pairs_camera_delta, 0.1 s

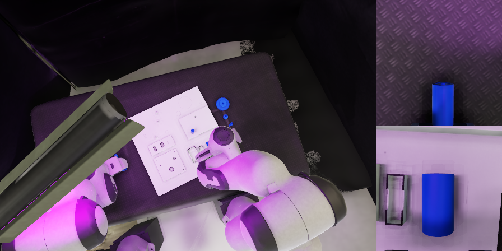R 123 110 1182, 3 27 96, 87 -48 11, 40. L -354 214 1223, 0 20 98, 90 -44 9, 14. Camera 1257, 0 -21 -98

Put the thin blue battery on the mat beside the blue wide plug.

R: position x=-1 y=-2 z=+1 grip=+2 | L: position x=+0 y=-1 z=+4 rotation rx=-0.1 ry=+0.0 rz=+0.0 grip=-14
